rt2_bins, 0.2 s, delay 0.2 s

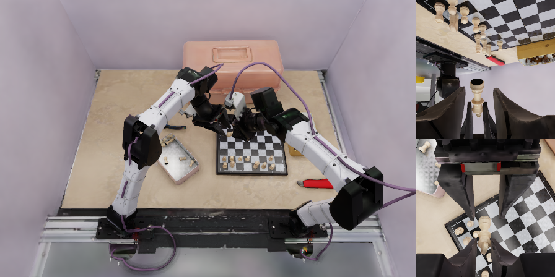R 288 -84 196, 36 61 -71, 86 -51 0, 16. L 313 -48 170, -24 -43 -87, 87 -50 1, 34. Camera -162 13 956, 49 0 -87, -1 -100 0

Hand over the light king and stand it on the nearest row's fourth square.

0 120 120 132 109 139 139 252 131 154 141 122 95 117 160
